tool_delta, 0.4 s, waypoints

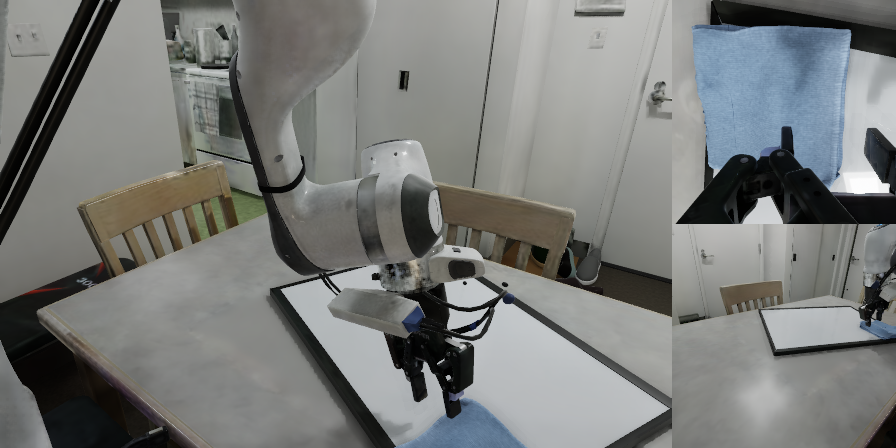R 134 471 460, 20 94 -27, -56 34 76, 56. Camera 537, 0 41 91, 100 0 0

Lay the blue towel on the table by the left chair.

R498507528500500500501
